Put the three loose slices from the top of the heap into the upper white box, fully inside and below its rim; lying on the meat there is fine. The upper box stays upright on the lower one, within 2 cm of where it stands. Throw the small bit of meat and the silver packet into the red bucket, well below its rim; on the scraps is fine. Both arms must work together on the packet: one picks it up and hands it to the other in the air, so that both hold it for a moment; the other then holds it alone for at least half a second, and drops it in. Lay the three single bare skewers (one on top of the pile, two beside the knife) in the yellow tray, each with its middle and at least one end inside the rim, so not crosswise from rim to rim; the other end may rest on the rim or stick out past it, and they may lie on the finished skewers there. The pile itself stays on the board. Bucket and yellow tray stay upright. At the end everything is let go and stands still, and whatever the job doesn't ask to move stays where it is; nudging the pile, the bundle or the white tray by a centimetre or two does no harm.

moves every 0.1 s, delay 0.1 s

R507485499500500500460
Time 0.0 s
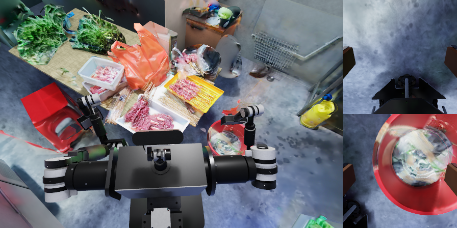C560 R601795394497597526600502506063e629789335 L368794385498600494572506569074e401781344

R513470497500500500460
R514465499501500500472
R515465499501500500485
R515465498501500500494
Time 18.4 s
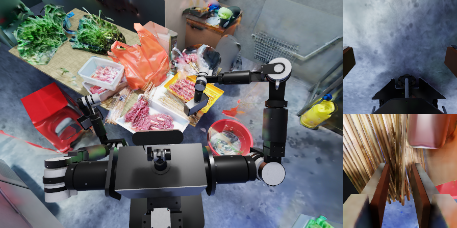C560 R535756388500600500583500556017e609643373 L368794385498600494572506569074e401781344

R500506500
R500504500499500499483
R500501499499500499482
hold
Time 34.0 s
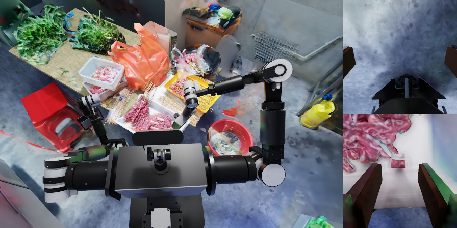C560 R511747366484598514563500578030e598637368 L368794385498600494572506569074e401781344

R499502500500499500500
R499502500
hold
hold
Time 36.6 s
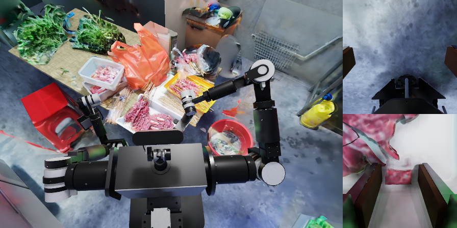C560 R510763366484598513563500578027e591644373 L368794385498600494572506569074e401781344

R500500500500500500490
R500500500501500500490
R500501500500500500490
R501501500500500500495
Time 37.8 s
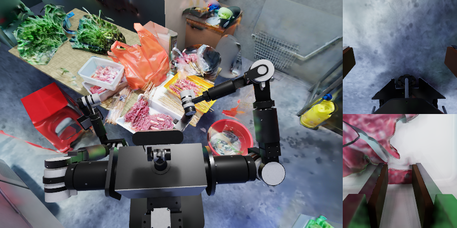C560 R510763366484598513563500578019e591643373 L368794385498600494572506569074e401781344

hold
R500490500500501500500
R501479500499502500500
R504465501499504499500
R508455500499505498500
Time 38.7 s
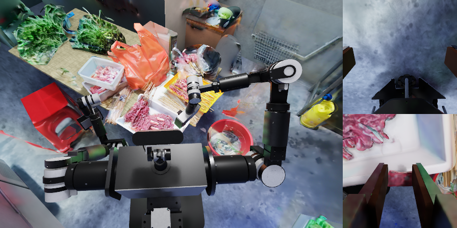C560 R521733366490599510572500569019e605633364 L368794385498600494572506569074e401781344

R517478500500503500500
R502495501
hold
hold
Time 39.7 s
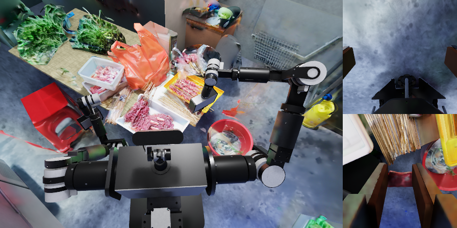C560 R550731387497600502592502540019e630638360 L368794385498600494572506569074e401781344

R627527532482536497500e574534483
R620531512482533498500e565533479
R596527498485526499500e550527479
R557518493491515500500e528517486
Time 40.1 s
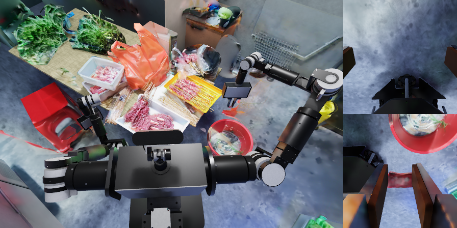C560 R603744396497597476599500489019e656650355 L368794385498600494572506569074e401781344

R521508497497505500500e511507495
R503501500
hold
hold
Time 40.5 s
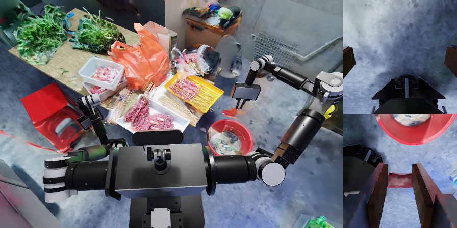C560 R606746396497597475599500487019e661655356 L368794385498600494572506569074e401781344

hold
R501510503e500505504
R504539510499501501500e501517513
R509574515499503502500e502533523
R515603513499503502500e503548528
R523622502e503559528
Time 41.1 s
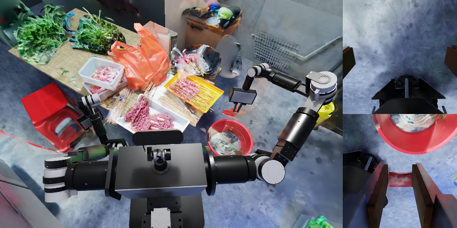C560 R610782403493597475599503484019e661670363 L368794385498600494572506569074e401781344

R530632488e503565524
R533626473498499498500e503565517
R532609464499498497500e503559510
R526582464499498498500e502545504
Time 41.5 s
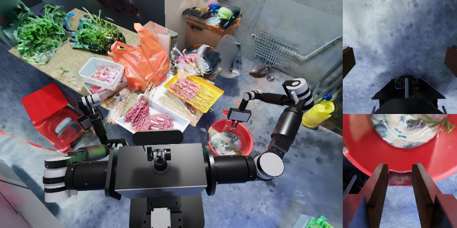C560 R623828396495597476599501485019e662690370 L368794385498600494572506569074e401781344

R517548474e501528502
R506517489e500510500
R501503497
hold
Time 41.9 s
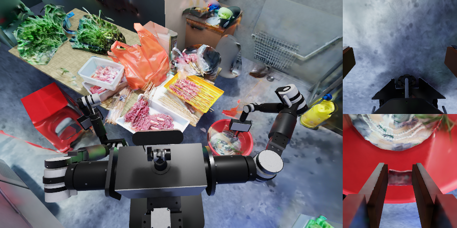C560 R627840389496597474599500486019e662700371 L368794385498600494572506569074e401781344

hold
hold
R500500500500499500517 L500500500500500500460
R500500500500499500517 L500500500500500500460
R500500500500500500506 L500500500500500500478
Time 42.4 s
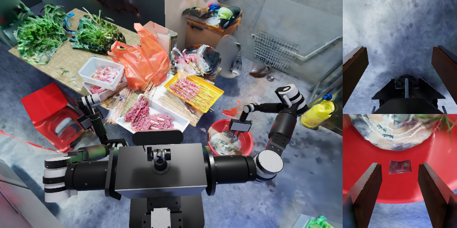C560 R627840389496597474599500487036e662700371 L368794385498600494572506569039e401781344

L500500500500500500492
hold
hold
hold
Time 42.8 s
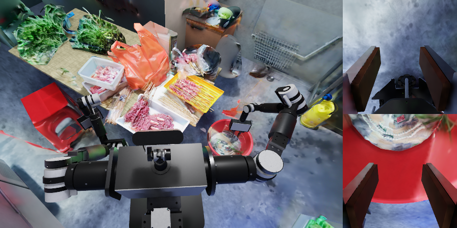C560 R627840389496597474599500487036e663698370 L368794385498600494572506569031e401781344

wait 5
R500489500
R500477500
R500462501
R499451500
R498448500
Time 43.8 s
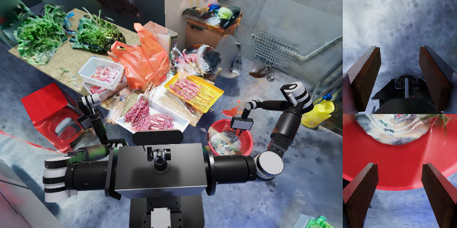C560 R627825388497596474599500487036e665689367 L368794385498600494572506569031e401781344

R498447499
R497447498
R497448498
R496449497
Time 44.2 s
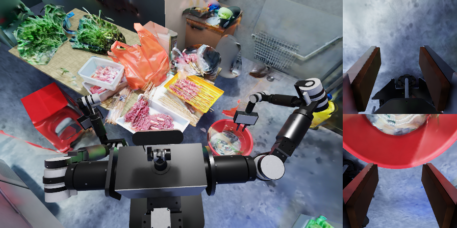C560 R626802387497596474599500487036e669674359 L368794385498600494572506569031e401781344

R495449497
R495449496
R494448495
R493449494
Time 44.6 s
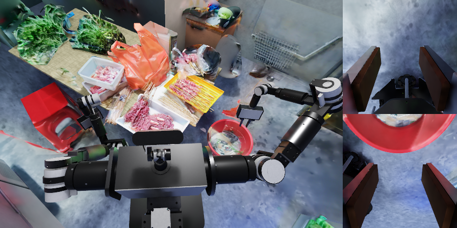C560 R624780384497596474599500487036e671662349 L368794385498600494572506569031e401781344

R493449494
R492450492
R492450492
R491450491
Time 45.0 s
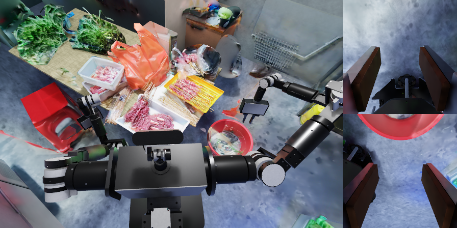C560 R620755379497596474599500487036e672652339 L368794385498600494572506569031e401781344

R490451491
R495471495
R499494500
hold
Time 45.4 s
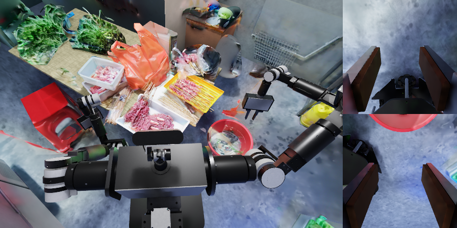C560 R618745377496597474599500487036e672648335 L368794385498600494572506569031e400781344

hold
L497500502e498501500
L490500506502500501500e491502501
L479500512505501503500e481504501
L468499517507501505500e471506501
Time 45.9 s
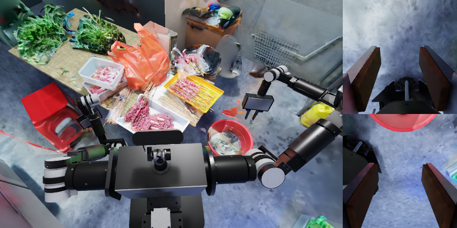C560 R618745377496597474599500487036e672648335 L363794388496600497572505569031e395782344

L460497522508501506500e462505502
L452493526510502507500e453504502
L445488528511502507500e446502501
L439483530512502508500e438499499
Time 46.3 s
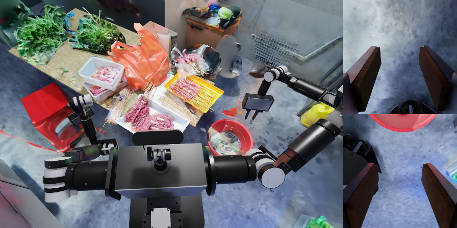C560 R618745377496597474599500487036e672648335 L342791399486598512574502567031e376783343

L438476530513503509500e434495496
L436469529514505509500e428490493
L437463527514505509500e425484490
L439455524514505509500e424477487
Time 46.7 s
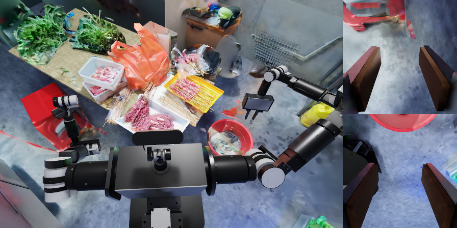C560 R618745377496597474599500487036e672648335 L314778411474590534578499562031e346778339

L445449521513507508500e424470484
L451445517512507508500e426463481
L456440513512507508500e428456477
L465438509510507506500e433450474
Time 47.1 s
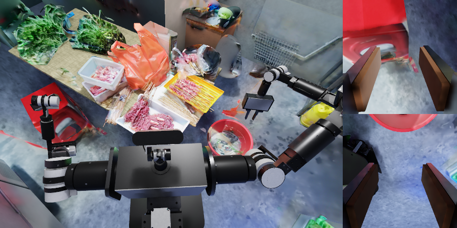C560 R618745377496597474599500487036e672648335 L293754419469578554585498552031e315763330

L473436505509508505500e438443471
L481438501508508505500e446441469
L488439497507508504500e453438467
L495442494506507503500e461437467
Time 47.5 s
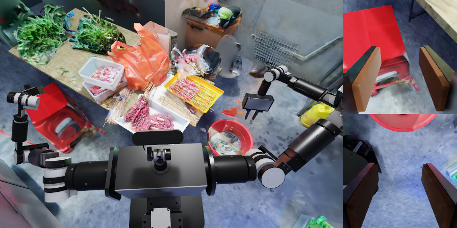C560 R618745377496597474599500487036e672648335 L286724420473568569592497538031e290735314

L500446492505506502500e469437467
L505451490504505501500e476438467
L509456489503505500500e483441469
L512461489502505500500e489444472
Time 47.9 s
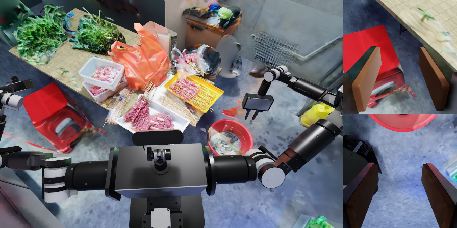C560 R618745377496597474599500487036e672648335 L289705417479563575595496530031e281713302

L512465489501503500500e494449475
L512471490501502499500e497456479
L512475491501502499500e500463480
L510483493e501470485
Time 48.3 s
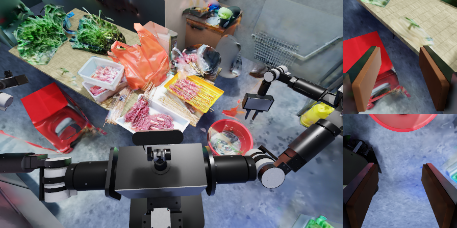C560 R618745377496597474599500487036e672648335 L295693413484562576596494526031e279694292

L507486495501501500500e502479489
L505499499e500491497
L502495499e500495498
hold
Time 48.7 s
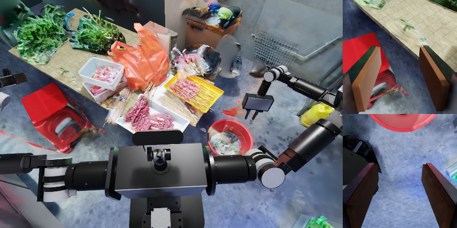C560 R618745377496597474599500487036e672648335 L297689412484562577597494525031e280687289

hold
hold
hold
L499499499e500498499
L496496497499500502500e501492497
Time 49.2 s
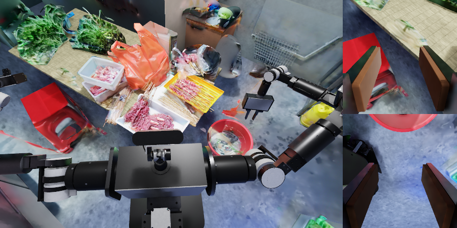C560 R618745377496597474599500487036e672648335 L297689412484562577597493525031e280685288

L493490495498500506500e503481493
L490487493496500509500e506472492
L492484492495501511500e509465492
L497478493494502514500e513458494
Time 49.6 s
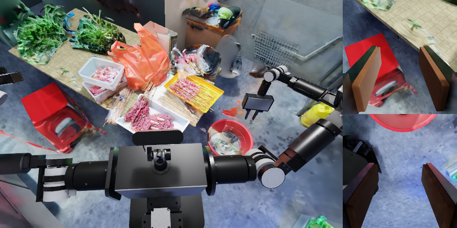C560 R618745377496597474599500487036e672648335 L294683409477564574597507524031e283674286

L505473497493503516500e518451499
L516470502492505518500e524445505
L530471508492508519500e530444513
L547474515490512520500e538443522
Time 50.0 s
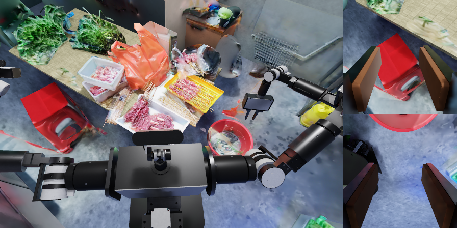C560 R618745377496597474599500487036e672648335 L301670410466565568593534514031e294653290

L565480521488515521500e546444533
L581491526487518521500e552449542
L598506529486522521500e558457551
L611522526484524519500e563468558
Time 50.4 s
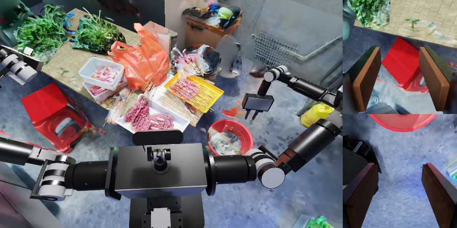C560 R618745377496597474599500487036e672648335 L342667423465569564574562473031e318631311

L622539519482527517500e568478563
L631555510480530515500e571490566
L633567496479530513500e573502566
L629576480479531511500e573513561
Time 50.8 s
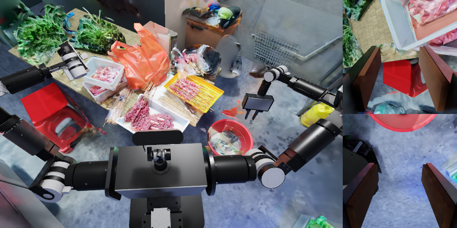C560 R618745377496597474599500487036e672648335 L391688428475580555544560433031e343627334

L622580463478531509500e570522555
L614579448478530507500e569529549
L601573438478529504500e563534542
L586563432479526502500e556535533
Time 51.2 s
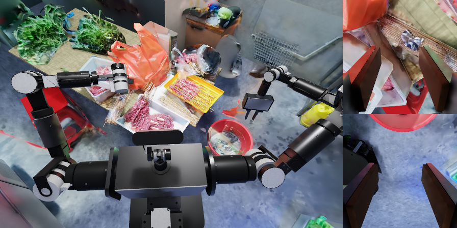C560 R618745377496597474599500487036e672648335 L447724405491595531496530405031e373639359

L573554430481523502500e551534526
L557542435484519501500e544531519
L543531444487515500500e533526513
L529521459490511500500e523519508
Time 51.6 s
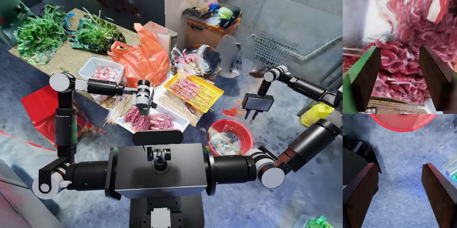C560 R618745377496597474599500487036e672648335 L470741380496599510470509405031e389650367

L515511476494507500500e513511504
L505504492498503500500e504504502
hold
hold
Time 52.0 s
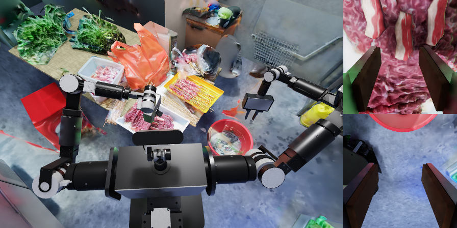C560 R618745377496597474599500487036e672648335 L473743376497600507466505406031e392654370

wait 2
L496511502e497504503
L488531503e491513509
L486535502e490515510
L493517500e495507505
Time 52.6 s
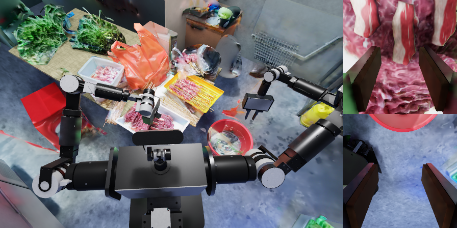C560 R618745377496597474599500487036e672648335 L469753377497600507466505406031e391657371

L498503500
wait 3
L500501500
L500502500
hold
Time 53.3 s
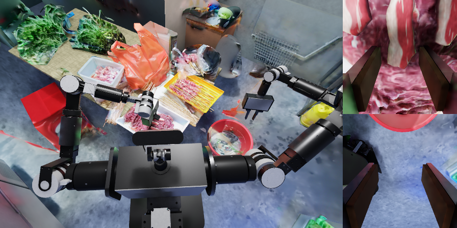C560 R618745377496597474599500487036e672648335 L469754377497600507466505406031e390658372

L500502500
L500502500
hold
L500502500
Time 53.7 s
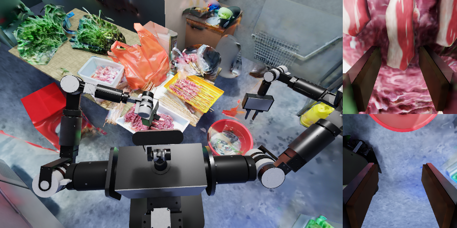C560 R618745377496597474599500487036e672648335 L469754377497600507466505406031e390658372

L500503500
hold
hold
L500502500500501500500
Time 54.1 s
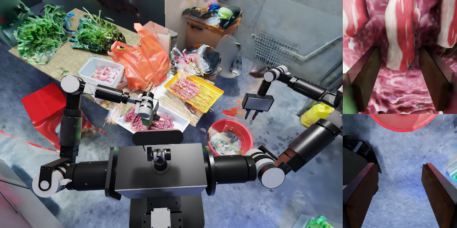C560 R618745377496597474599500487036e672648335 L469755377497600507466505406031e390659372

hold
L500501500
L500502500
hold
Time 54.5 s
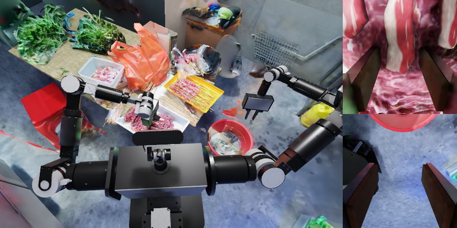C560 R618745377496597474599500487036e672648335 L469756377497600507465505406031e390659372

hold
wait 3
L500500500500500500495
L500500500500500500495
L500500500500500500492
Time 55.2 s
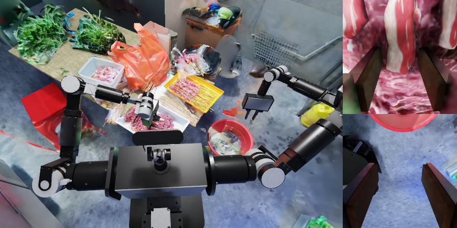C560 R618745377496597474599500487036e672648335 L469756377497600507465506406025e390659373

L500500500500500500492
L500500500500500500492
L500500500500500500495
L500500500500500500495
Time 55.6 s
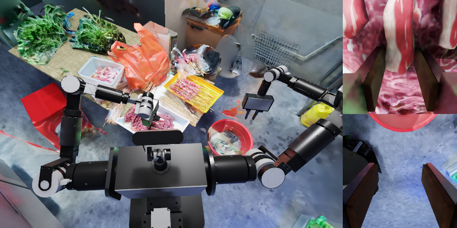C560 R618745377496597474599500487036e672648335 L469756377497600507465506406023e390658372

L500490500500500500506
L500480500
L501467500
L500457500
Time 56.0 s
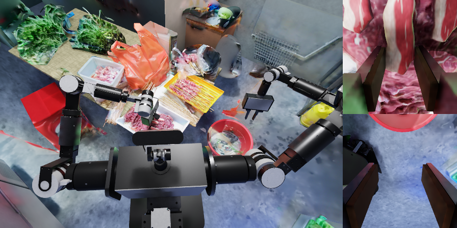C560 R618745377496597474599500487036e672648335 L469747377497600507465505406022e390655370

L501454501
L501454501
L501454500
L501454500
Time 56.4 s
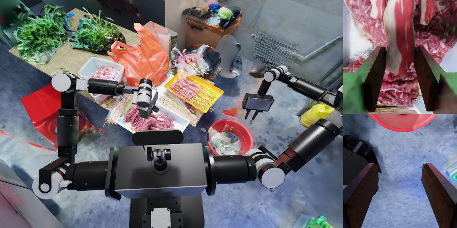C560 R618745377496597474599500487036e672648335 L469725377497600507465505406022e389646365

L501455501
L501454500
L501474500
L501495500
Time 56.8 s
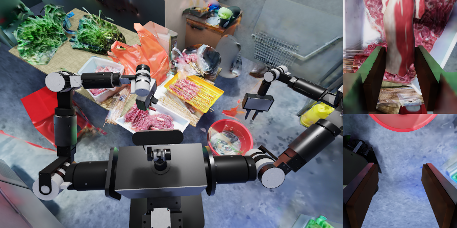C560 R618745377496597474599500487036e672648335 L469711377497600507465505406022e388641361

hold
hold
L496498513500494498500e494500501
L483495545501479494500e477500502
L462492583502461489500e458500504
